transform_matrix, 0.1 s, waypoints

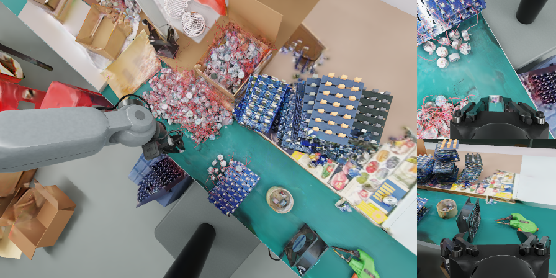R 290 -322 212, 77 23 -59, 28 -96 -2, 89. L 415 317 70, -11 -17 -98, -88 48 1, 23. Camera 559 113 719, -7 22 -97, 63 -75 -21
right matrix: 0.573 0.279 0.771 0.290 0.153 -0.960 0.233 -0.322 0.805 -0.015 -0.593 0.212; gripper: 0.089
left matrix: -0.465 -0.878 -0.109 0.415 -0.862 0.478 -0.171 0.317 0.202 0.014 -0.979 0.070; gripper: 0.023

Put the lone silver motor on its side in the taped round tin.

left matrix: -0.486 -0.868 -0.104 0.422 -0.850 0.497 -0.174 0.295 0.203 0.004 -0.979 0.087; gripper: 0.012
